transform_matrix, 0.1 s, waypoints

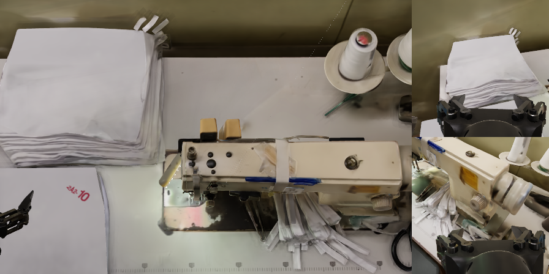R 318 -460 178, 64 36 -68, 60 -79 15, 89. L 413 337 210, 77 -22 -60, -26 -97 1, 89. Camera 114 -30 1335, 33 0 -94, -1 -100 0
right matrix: 0.482 0.599 0.640 0.318 0.505 -0.786 0.356 -0.460 0.716 0.152 -0.681 0.178; gripper: 0.089
left matrix: 0.579 -0.260 0.773 0.413 -0.146 -0.966 -0.215 0.337 0.802 0.012 -0.597 0.210; gripper: 0.089

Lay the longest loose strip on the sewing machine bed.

right matrix: 0.435 0.783 0.444 0.305 0.639 -0.616 0.461 -0.419 0.635 0.083 -0.768 0.098
